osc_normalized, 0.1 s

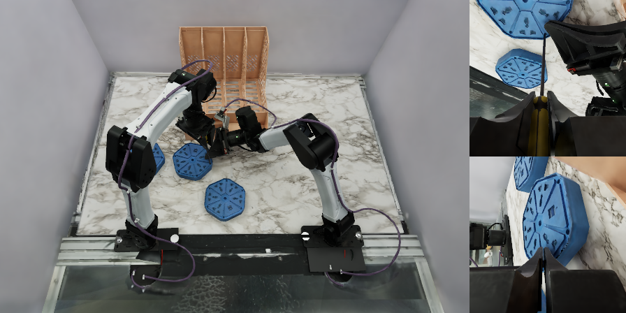R 299 110 44, -6 95 -31, 48 -25 -84, 0. L 270 110 170, -4 -5 -100, 76 -65 0, 17. Camera -217 57 967, 48 -4 -88, -3 -100 3

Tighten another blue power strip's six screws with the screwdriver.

[0.002, -0.003, 0.000, 0.000, 0.000, 0.000, 1.00, -0.003, 0.001, -0.002, -0.014, -0.011, -0.252, 0.99]
